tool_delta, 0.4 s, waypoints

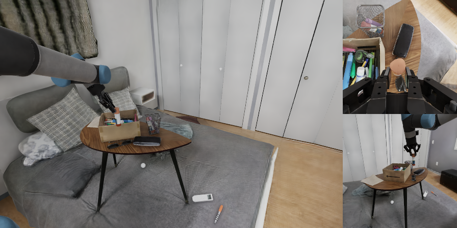R -313 349 855, 47 88 6, 20 -3 -98, 24. Camera 572, -1 41 91, 100 2 0

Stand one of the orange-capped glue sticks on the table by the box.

R429521472487505526476
